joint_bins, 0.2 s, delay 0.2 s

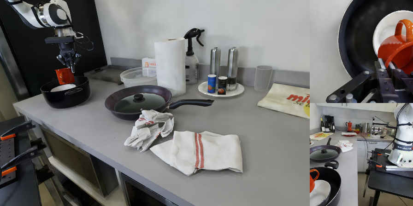R joints 33 32 10 -102 -9 123 -8, 457 405 162, -12 -13 -98, -83 56 3, 7. Camera 265 -664 398, 50 75 -44, 80 -59 -9

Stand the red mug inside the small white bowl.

129 133 127 128 126 132 130 1
